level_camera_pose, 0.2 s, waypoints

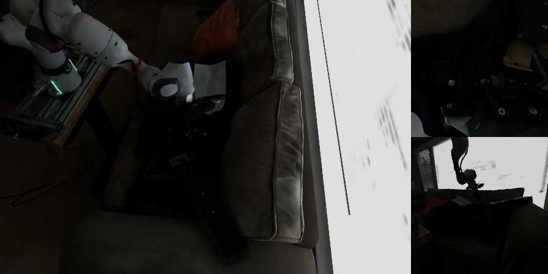R -65 1094 715, 11 93 -36, -79 -14 -60, 20. Camera 1269, 0 84 54, 100 0 0
R484773429511593464421486440020

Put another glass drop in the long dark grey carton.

R478770422514585450417482447000
